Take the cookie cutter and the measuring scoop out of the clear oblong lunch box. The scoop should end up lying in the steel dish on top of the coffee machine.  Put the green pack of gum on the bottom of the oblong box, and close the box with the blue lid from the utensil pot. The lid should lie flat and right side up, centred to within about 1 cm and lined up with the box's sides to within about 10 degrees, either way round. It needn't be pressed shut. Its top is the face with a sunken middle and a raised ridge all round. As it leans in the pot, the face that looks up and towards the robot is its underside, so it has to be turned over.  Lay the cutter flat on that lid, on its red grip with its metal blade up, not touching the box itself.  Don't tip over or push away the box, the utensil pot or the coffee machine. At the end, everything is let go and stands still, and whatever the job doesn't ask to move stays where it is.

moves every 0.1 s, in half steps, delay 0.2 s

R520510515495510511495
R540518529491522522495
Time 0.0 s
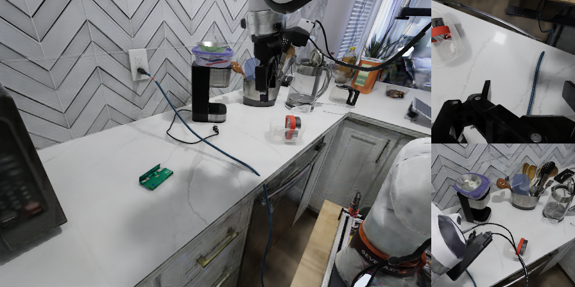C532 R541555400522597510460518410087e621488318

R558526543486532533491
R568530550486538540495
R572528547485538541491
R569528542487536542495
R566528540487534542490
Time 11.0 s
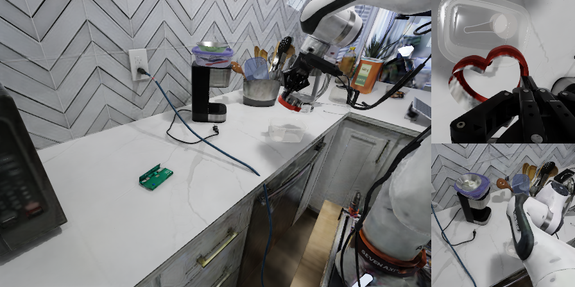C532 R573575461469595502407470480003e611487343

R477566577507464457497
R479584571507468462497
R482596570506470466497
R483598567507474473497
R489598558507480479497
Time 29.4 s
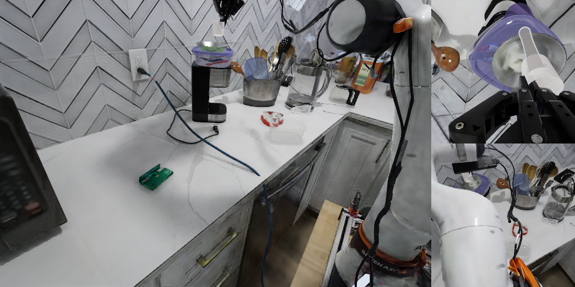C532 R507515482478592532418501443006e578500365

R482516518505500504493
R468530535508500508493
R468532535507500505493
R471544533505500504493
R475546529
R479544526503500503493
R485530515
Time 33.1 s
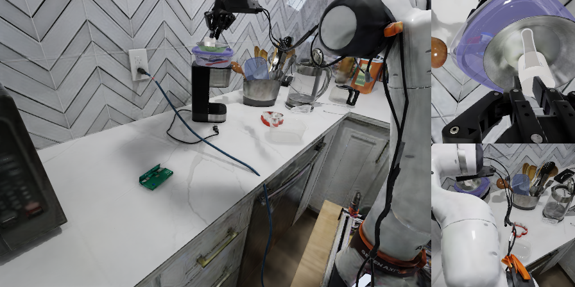C532 R499526491474589537418500443022e576502365

R517494418496514498500
R520508409496516500500
R523516401497518501500
R520514420499514502500
R520514415498512504500
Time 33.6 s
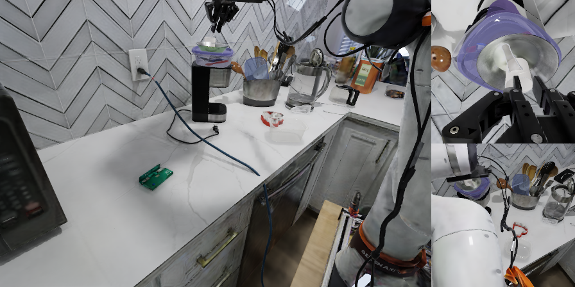C532 R501520479478589539415501448022e580496357

R521514413500514504500
R520516404500516504500
R513512421502514505500
R505514415502514505500
R500518416503516503500
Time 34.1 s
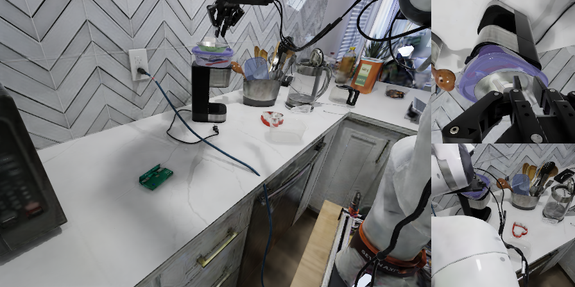C532 R505523464482590539411501455022e591489347

R498524410503520503500
R487532410503522503507
R480538412505524504507
R473542418505524504505
R467546423505524504507
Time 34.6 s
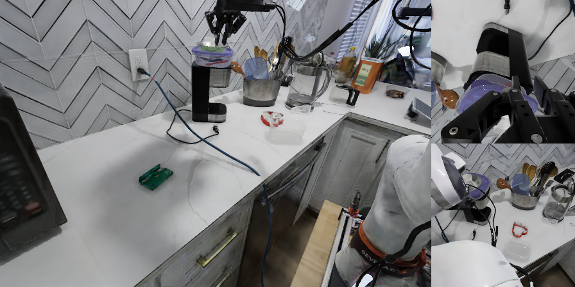C532 R505528448486591540407501465026e600487340

R462548430505526504507
R460550436505526504500
R466536456505522504500
R466536458505522504507
R464538457505524504507
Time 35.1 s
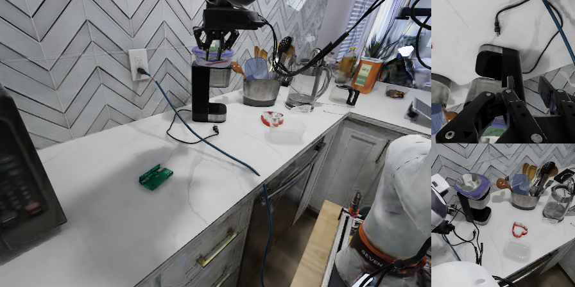C532 R499538433492591541402501478036e602486336

R458544450505526504500
R462536461503520503500
R460540460504522502506
R459542459504524502506
R455548451504528500505
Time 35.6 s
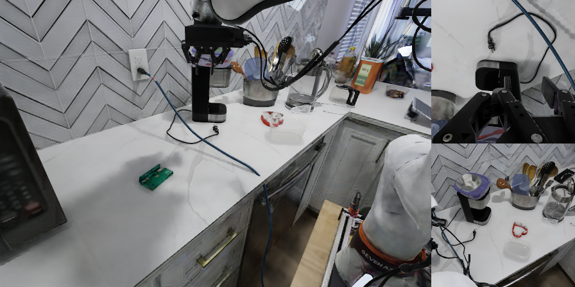C532 R494546424495591542401500489043e601486335

R462540461503522499500
R461540458503524499507
R462542456503526499507
R458546450503528499500
R462536461503522499500
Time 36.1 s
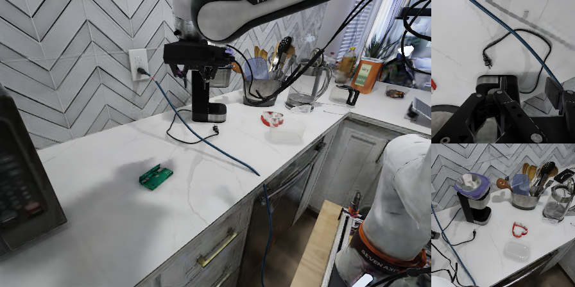C532 R486555413500591542400499501054e596487335

R460538460503524499507
R459540459503526499507
R453544452503528497500
R455534462503524497500
R451536460503524497506
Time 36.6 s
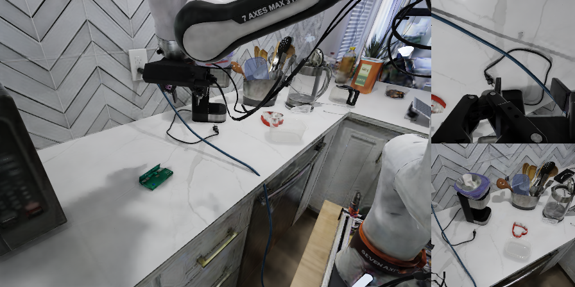C532 R481565403505591541401499514064e590488335

R450538460503526499506
R446544454503528499500
R453534463503524499500
R451540460503522499506
R452546459503524499506
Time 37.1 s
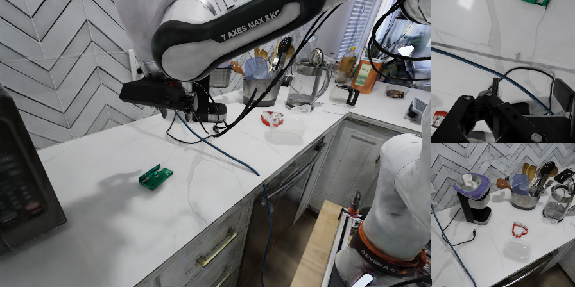C532 R475574393511591540403500526070e582490336

R448554453501526498500
R455544462501522498500
R453550461500520500500
R454556459500520500500
R455562457498520499500
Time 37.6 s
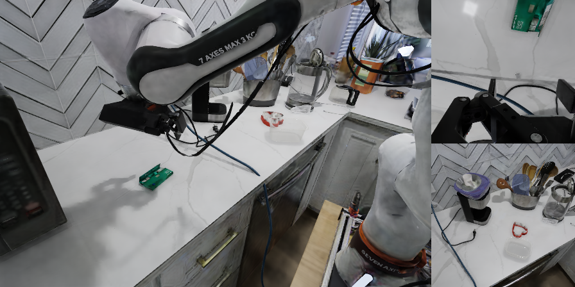C532 R469583385515590540407500536076e573494336

R460552462498518499500e444534514
R463550465498516499500e448532515
R466542473497516501500
R468536483499514502500
R472530489500512500500
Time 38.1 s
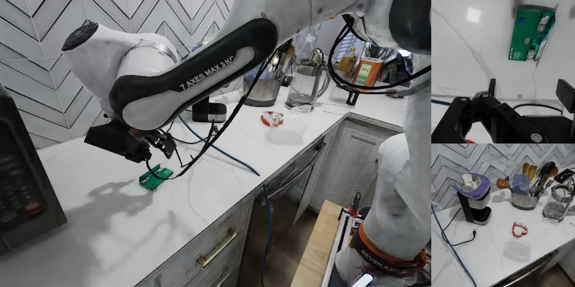C532 R464594377518590538410500543076e566498336

R473526491500512500500
R473522491500510500500
R475518492500510500500
R477516493500508500500
R478514491500508500500
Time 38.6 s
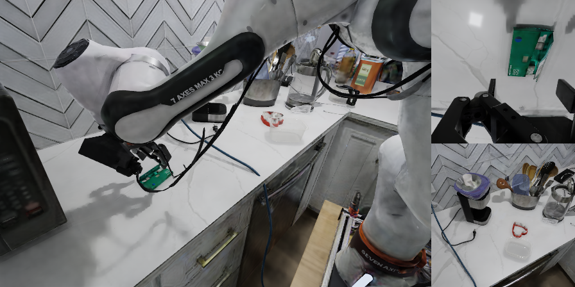C532 R462600374520591537411501546076e562500337

R480514492500508500500
R480512492500508500500
R483508495500508500500
R484504498500508500500
R484500498500506500500
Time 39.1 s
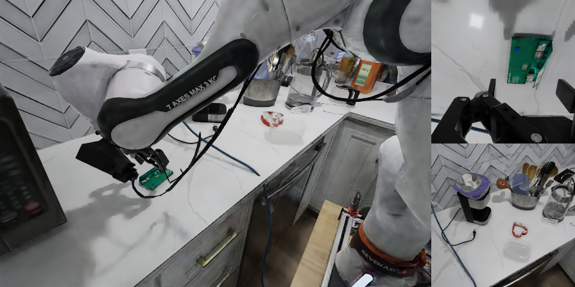C532 R461602373521591537412501547076e560502337

R486498498500506500500
R488500497
R492502499
R496502500
hold
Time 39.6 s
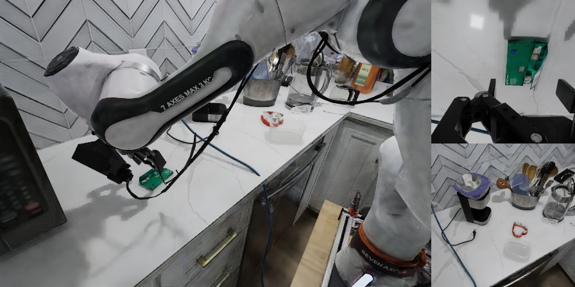C532 R459602372521590537413500549076e558503337

hold
hold
hold
hold
hold
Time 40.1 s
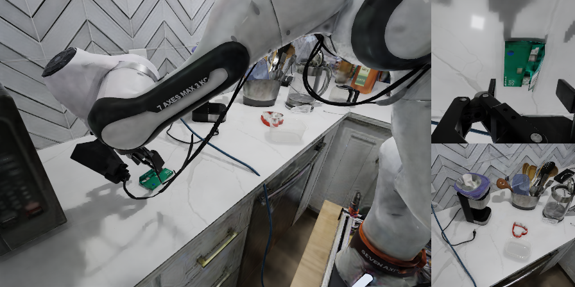C532 R458602372522591536413501550076e557504338

hold
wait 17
R492522494499502502500
R486540488
R482548486
R479554489
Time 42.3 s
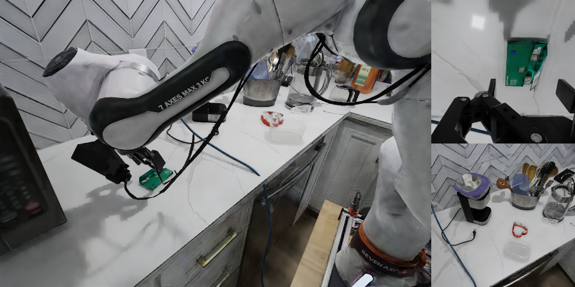C532 R459603372522590536413501550076e557504338

R477554493
R479550498500504504500
R480538501502504505500
R480534501502504505500
R481532503502502505500
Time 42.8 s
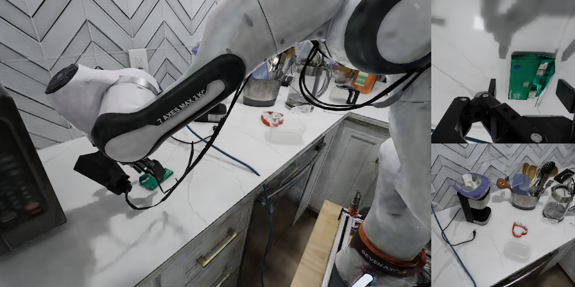C532 R460609370524590536414503550076e555505338

R481532505502502505500
R482534506502502505500
R482534508502502505500
R482530508502500505500
R482524508504500506500
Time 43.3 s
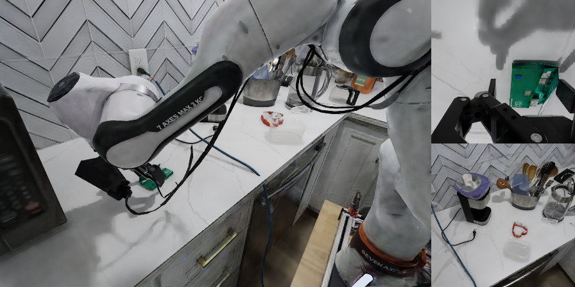C532 R460613370524590535414503551076e554506338

R482520508504500506500
R482516508504502506500
R481514509504502506500
R481514509504500506460
R484512508503500503460
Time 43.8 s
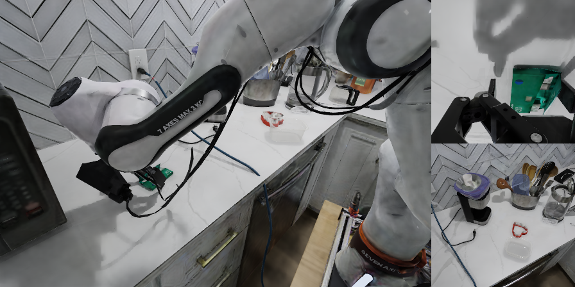C532 R460615370524591535414503551076e554507338

R490510504501500503460
R492504503502500501460
R494498498500500500460
R494498498500500500460
R494498498500500500460
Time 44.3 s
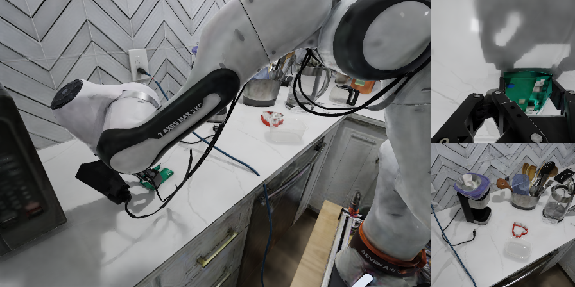C532 R458616371522591536414500551055e553507338

R494498498
R494498498
R494498498
R496498498
hold
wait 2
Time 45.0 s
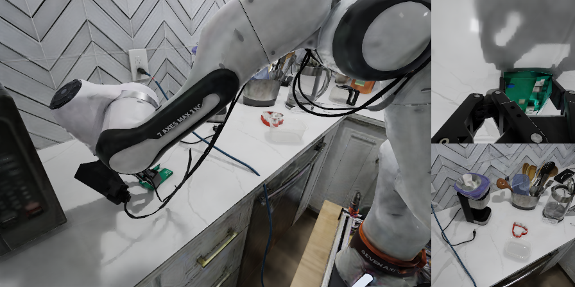C532 R457616371522591536414500551055e553507338

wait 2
R504470502
R507440503500498500490
R525416513497484497490
R545402521496468494490
R568396530492454492490
R585398535490446492490
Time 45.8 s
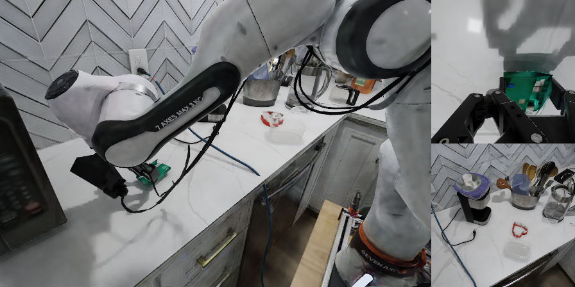C532 R456610372519591537413499549055e555506338

R595404537490442492490
R597410533490440494490
R602428531489442495490
R604444530489444495490
R593466521489454495490
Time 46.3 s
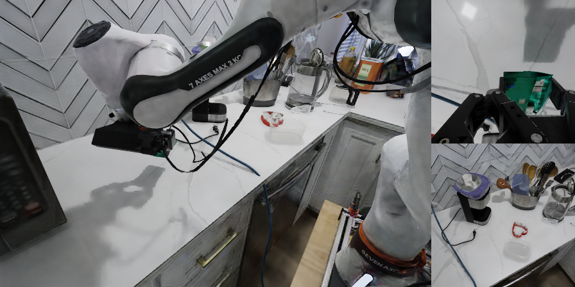C532 R465591380513591538402505520055e570496337

R596482525488458497490
R597492527488460497490
R603498534490460498490
R608500538490460498490
R610500537490460498490
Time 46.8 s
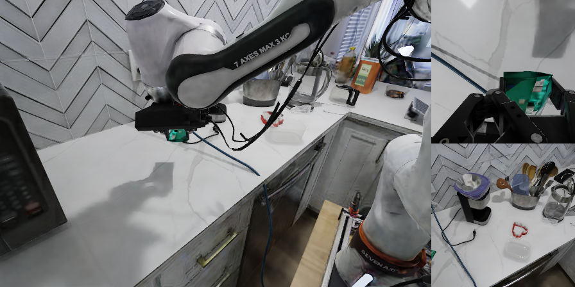C532 R479585388506593537401509494055e586489335

R611500535489460500490
R589500521491468501490
R587502521493468501490
R586502523493466501490
R594504528491464501490
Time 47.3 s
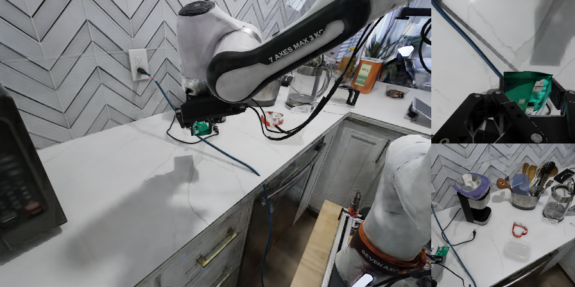C532 R494585397501594534404511474055e599486332

R580504522493470501490
R581502523493470501490
R583502524493466501490
R590502529491464501490
R576502521492470503490
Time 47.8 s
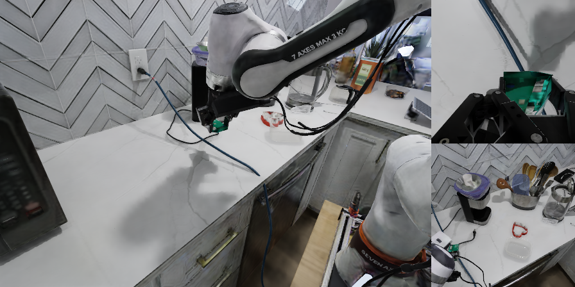C532 R507585405498595531410512458055e609486331

R576502521492470503490
R578502521494466504490
R586502527492462503490
R570502520494470504490
R571502521494468504490
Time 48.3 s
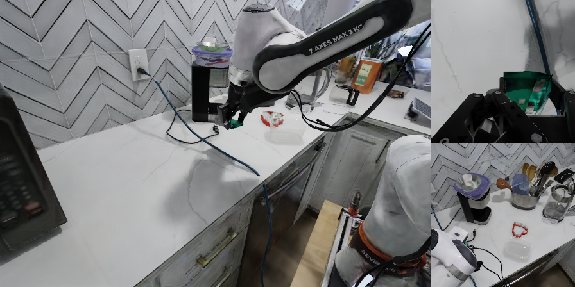C532 R521585412495596526419512443055e618486330

R571502521494466504490
R580504527494462504490
R566502519494470504490
R567502517494470504490e544512483
R569502518494466504490e541512485
